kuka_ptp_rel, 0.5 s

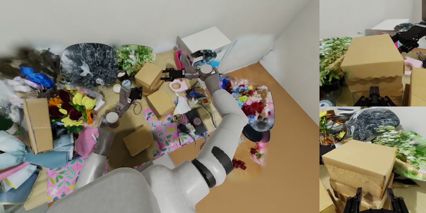R joints 28 62 -29 -52 55 -12 69, 520 -408 168, 61 76 -24, 78 -62 0, 49. L joints -35 -3 51 -66 -15 8 -19, 515 -245 160, 43 -89 -15, -90 -42 -10, 0. Camera 73 -107 861, 36 -22 -91, -53 -85 0

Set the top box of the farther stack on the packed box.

R: PTP_REL {A1 -2.30, A2 0.93, A3 0.08, A4 -4.60, A5 0.68, A6 0.64, A7 -3.45}
R: GRIP(49.8)
L: PTP_REL {A1 -2.17, A2 -1.42, A3 2.41, A4 3.09, A5 -1.78, A6 -1.13, A7 1.59}
